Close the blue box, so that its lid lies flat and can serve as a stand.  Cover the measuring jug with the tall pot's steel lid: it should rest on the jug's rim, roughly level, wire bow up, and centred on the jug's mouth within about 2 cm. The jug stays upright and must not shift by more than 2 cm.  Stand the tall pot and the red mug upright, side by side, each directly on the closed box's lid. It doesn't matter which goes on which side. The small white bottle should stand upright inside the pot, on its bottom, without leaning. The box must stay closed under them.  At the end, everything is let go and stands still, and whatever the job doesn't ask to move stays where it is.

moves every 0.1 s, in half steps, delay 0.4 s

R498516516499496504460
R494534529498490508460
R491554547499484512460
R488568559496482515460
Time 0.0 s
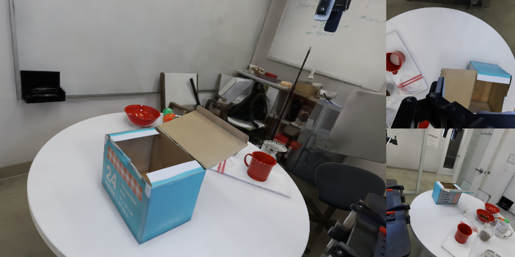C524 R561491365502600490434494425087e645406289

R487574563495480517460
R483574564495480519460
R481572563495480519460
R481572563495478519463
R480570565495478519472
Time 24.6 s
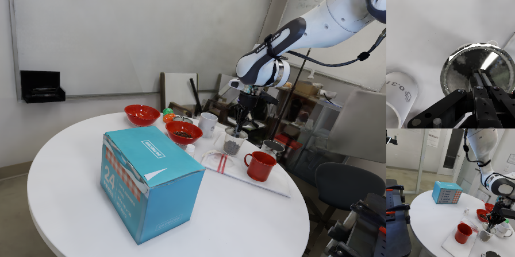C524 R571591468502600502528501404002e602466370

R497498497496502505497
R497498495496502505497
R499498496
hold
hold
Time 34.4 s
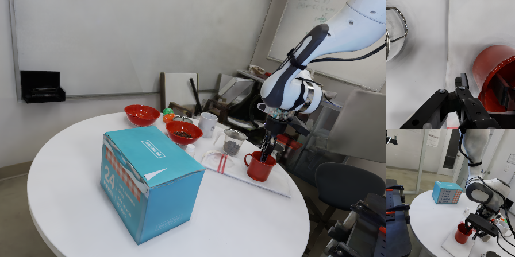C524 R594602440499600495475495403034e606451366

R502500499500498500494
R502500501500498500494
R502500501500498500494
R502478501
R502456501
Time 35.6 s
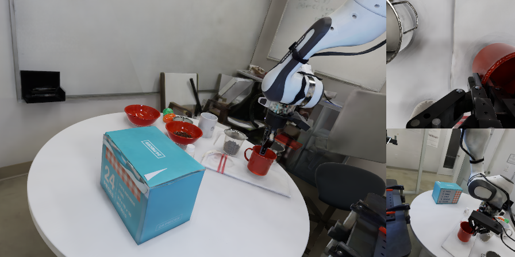C524 R593596443498600497475496403005e607448365

R515482469496496493494
R514484473496496493494
R513484475496496493494
R510482480497498495494
R504484485
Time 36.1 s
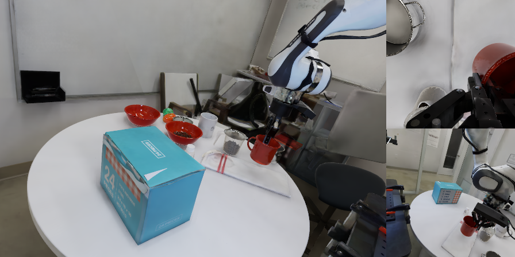C524 R593586444496600496474495404005e609442361

R503488490
R501494496
hold
R501504502
R499506504
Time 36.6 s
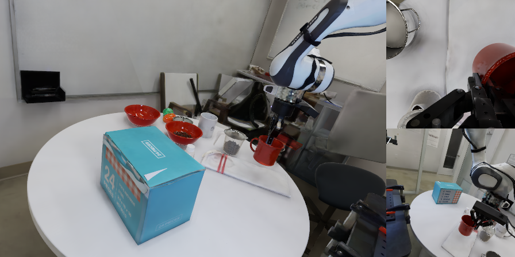C524 R594585440499600495476495403005e608440360

R499506504
R499504504
R499504504
R499504504
R499504504
R499504504
R499504504
R499504504
R499504504
R498504506
R498504506
R498502506
R498502506
R498500506
R484492489500508500494
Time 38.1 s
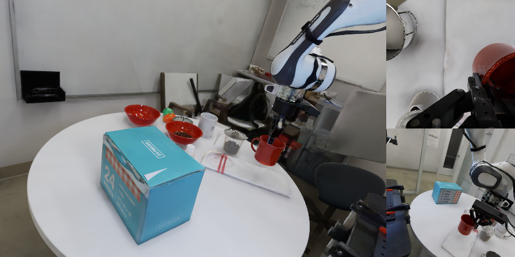C524 R595584440499600494475494403005e609439359

R468484473500514500494
R451474453500520500494
R437464435500524500494
R434454422500528500494
R438448417502530501494
R444446416502530501494
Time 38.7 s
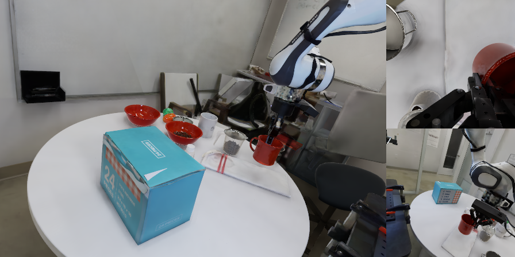C524 R593584440499600495471495404005e608439358

R449446415501532502494
R449446415501532502494
R449448415503532503494
R449448415503532503494
R449450415503532503494
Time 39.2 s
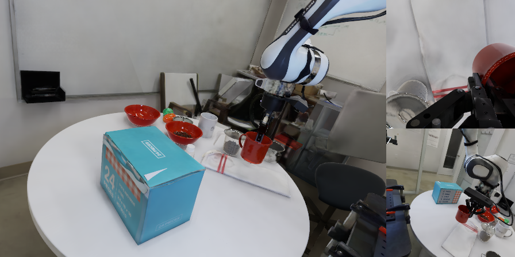C524 R578579428499600494454495411005e602433351

R449450415501532504494
R449450415501532504494
R450450418501534504494
R450450418501534504494
R450452418501532504494
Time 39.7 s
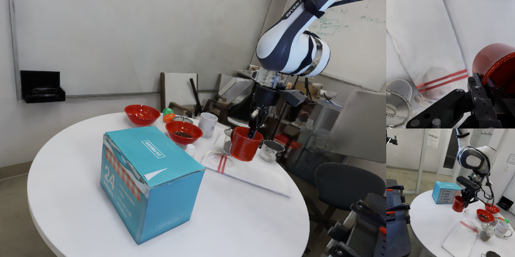C524 R567573418499600495440496420005e600427342

R450452418501532504494
R452452418501532502494
R452452418501532502494
R454452419501530502494
R456454418499528502494
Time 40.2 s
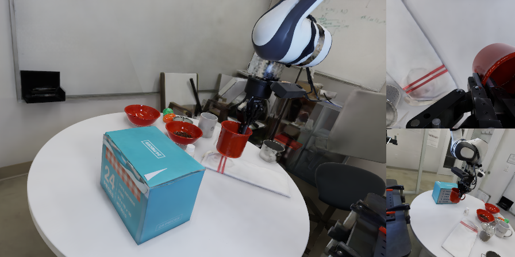C524 R554566406498600496426496433005e599422333

R458454420500526500494
R460456420500524500494
R460456419498524499494
R461458417498524499494
R461462417496528499494
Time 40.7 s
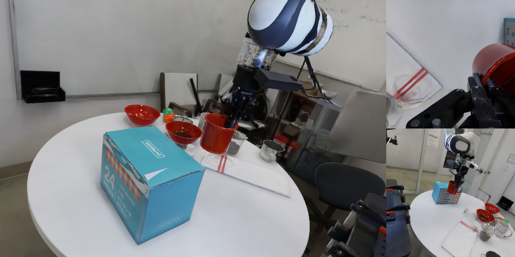C524 R541559394496600498414495449005e598418325

R461466417496530499494
R460476419496534499494
R460482420496536499494
R464494428499532498494
R467502437499528498494
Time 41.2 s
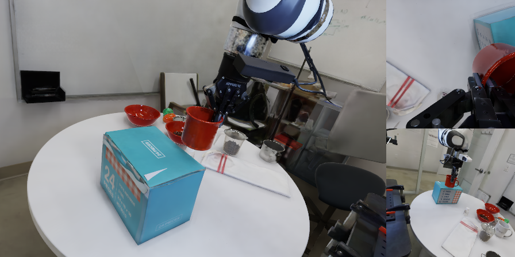C524 R529554381495600499407495464005e598416319

R474510451499522498494
R480520466498518499494
R487528478500512500494
R489532487500506500494
R491530489
